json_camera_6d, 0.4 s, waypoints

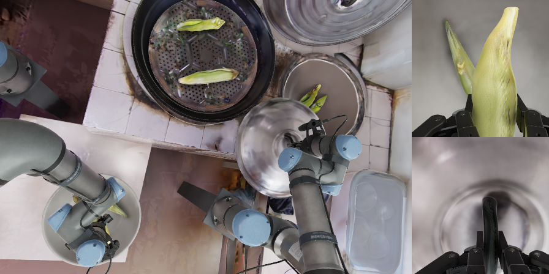R 362 35 1092, -26 1 97, 93 -26 25, 17. L -439 345 1045, -34 2 94, -75 60 -28, 43. Camera 1030, 31 -6 -95
{"right": {"position": [0.362, 0.035, 1.092], "rotation": [-0.254, -0.965, -0.058, 0.932, -0.260, 0.253], "gripper": 0.017}, "left": {"position": [-0.439, 0.345, 1.045], "rotation": [0.573, 0.797, 0.189, -0.748, 0.604, -0.277], "gripper": 0.043}}

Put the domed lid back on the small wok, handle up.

{"right": {"position": [0.392, 0.019, 1.044], "rotation": [-0.256, -0.965, -0.057, 0.931, -0.262, 0.253], "gripper": 0.000}, "left": {"position": [-0.392, 0.303, 0.985], "rotation": [0.652, 0.728, 0.214, -0.680, 0.686, -0.260], "gripper": 0.002}}
